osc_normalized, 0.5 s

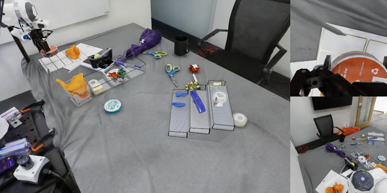R 329 478 82, -3 -1 -100, -25 97 0, 86. Camera 265 -723 632, 39 62 -68, 81 -58 -6

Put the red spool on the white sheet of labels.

[-0.014, 0.048, -0.197, -0.001, -0.005, 0.010, -0.08]
